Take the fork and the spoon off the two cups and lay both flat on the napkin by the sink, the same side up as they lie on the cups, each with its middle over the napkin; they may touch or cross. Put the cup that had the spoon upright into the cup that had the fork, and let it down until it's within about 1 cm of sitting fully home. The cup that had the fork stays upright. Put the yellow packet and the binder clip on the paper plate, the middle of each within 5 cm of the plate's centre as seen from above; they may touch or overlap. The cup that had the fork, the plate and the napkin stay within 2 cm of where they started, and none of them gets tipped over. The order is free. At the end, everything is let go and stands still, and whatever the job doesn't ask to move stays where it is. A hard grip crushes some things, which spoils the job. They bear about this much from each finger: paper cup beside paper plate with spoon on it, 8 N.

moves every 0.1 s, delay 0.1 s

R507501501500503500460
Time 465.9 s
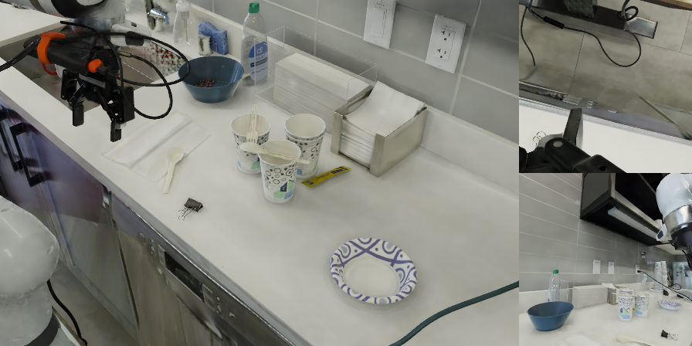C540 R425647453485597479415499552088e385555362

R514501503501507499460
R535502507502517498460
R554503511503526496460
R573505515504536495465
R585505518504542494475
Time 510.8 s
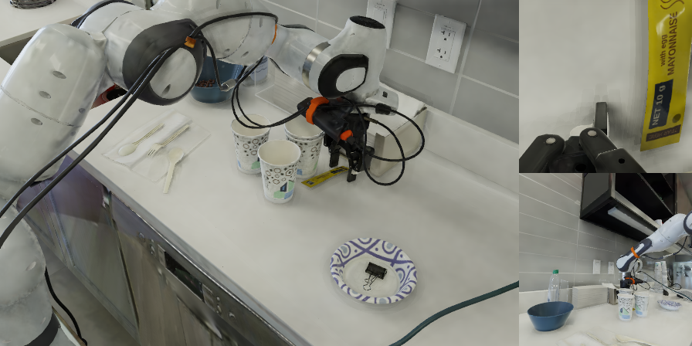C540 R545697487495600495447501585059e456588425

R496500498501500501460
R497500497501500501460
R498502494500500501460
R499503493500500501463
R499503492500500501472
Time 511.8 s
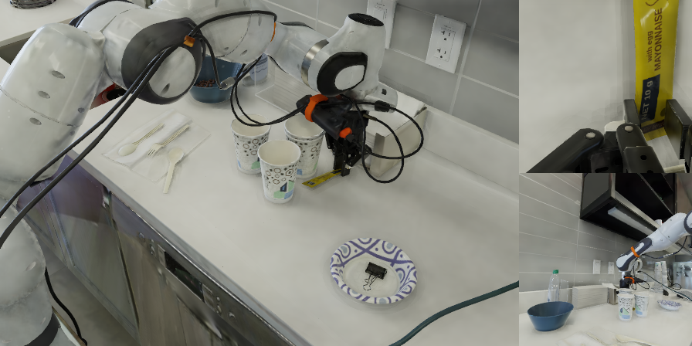C540 R544696489495600496447500585023e456588425

R497498493500500501523
R493497492498500504523
R489496492496499507515
R489496494496499507506
R492497497497499506500
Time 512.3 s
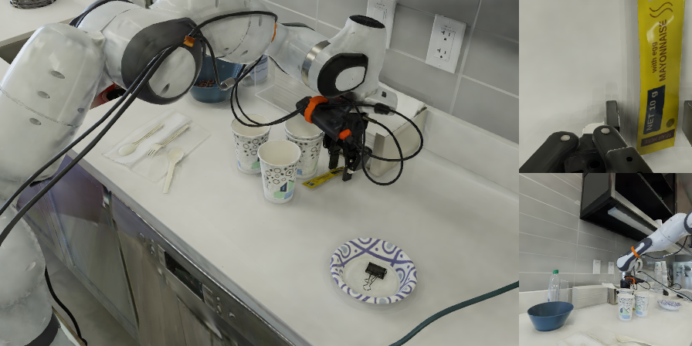C540 R543696487492600494447501585046e456588424

R496499500498499504500
R499501502499499503500
R500502502
R500504502
R500504502
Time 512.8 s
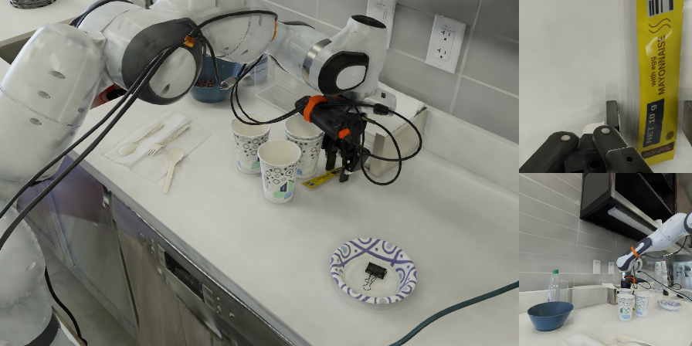C540 R541696486490599493447501585046e456588424

R500504502
R500504502
R500504502
R500504502
R500504502
R500504502
R500504502
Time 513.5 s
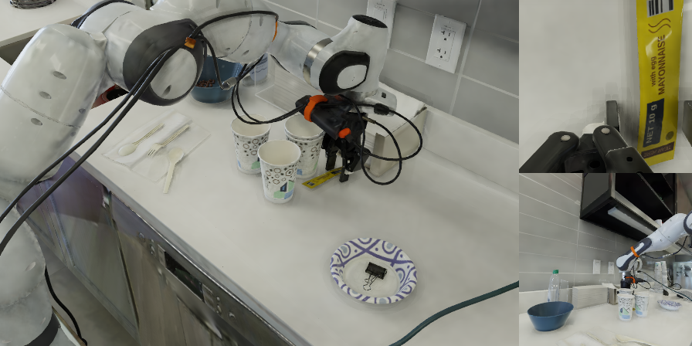C540 R541696486489599492447501585046e457588425

R500504502500499502460
R500504502500499502460
R500504501500499502460
R502505498500499501467
R503506497500499501473
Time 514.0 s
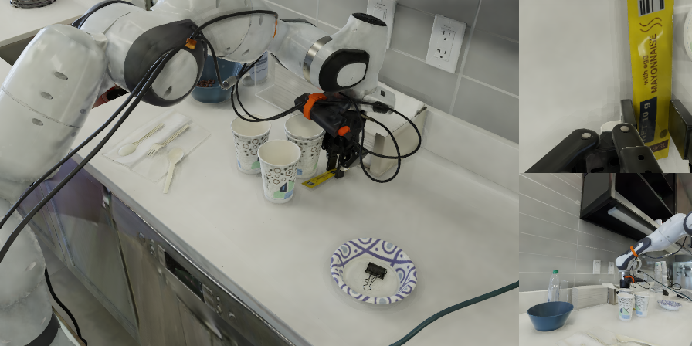C540 R541696487489599493446500584027e457589425

R503506496500499501473
R503506496500499501473
R503506496
R503506496
R503506496
R505499496
R506493496
R509475495
R512457495
R511440496
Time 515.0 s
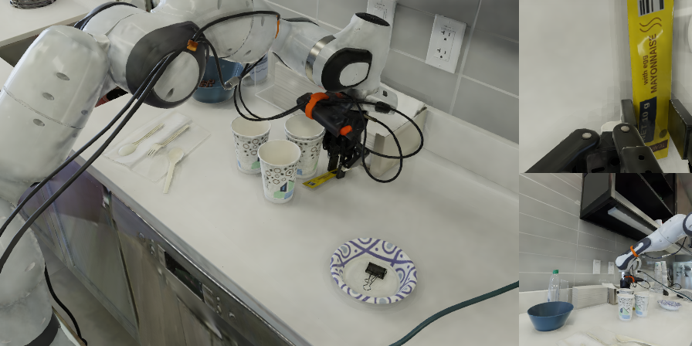C540 R542694486487599492447500585027e457589424

R509430497
R506433481
R505441464
R507456438
R507469419
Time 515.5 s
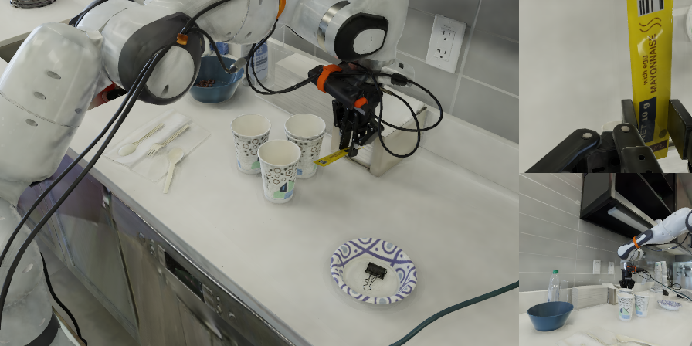C540 R546677481488599493447500585027e457585421

R504480406
R502485403
R500487404
R499487406501498498490
R499488409501498497490
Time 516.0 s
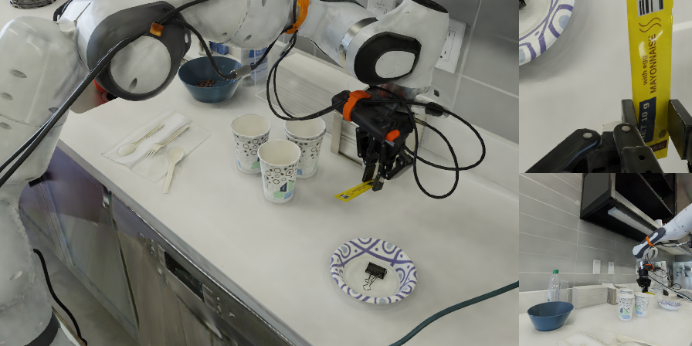C540 R553674447486599492447500585026e455576409

R499490412501498497490
R497497426501498497490
R496504440502498498490
R494516465501498498490
R493526484501498497490
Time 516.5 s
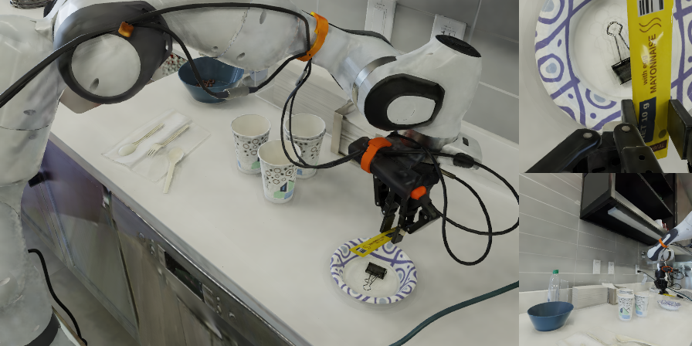C540 R556676417486599492448500585026e454571400

R493528497501498497490
R495528501501498497490
R497521502501498498490
R498514503502498498490
R499504503502498498490
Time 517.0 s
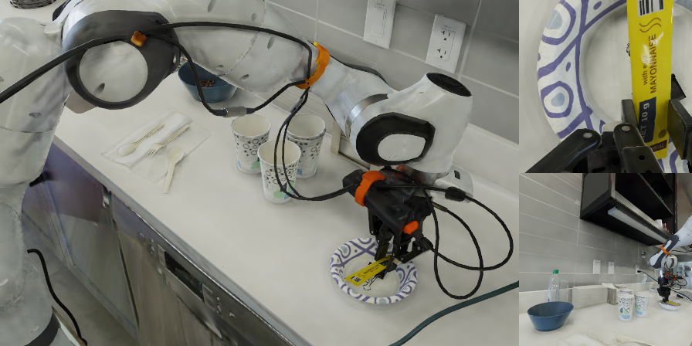C540 R554689413486599491447500585026e456573400

R499497504502498497490
R499492504502499497490
R499491504502499497490
R498490504502499498490
R498491503502499498490
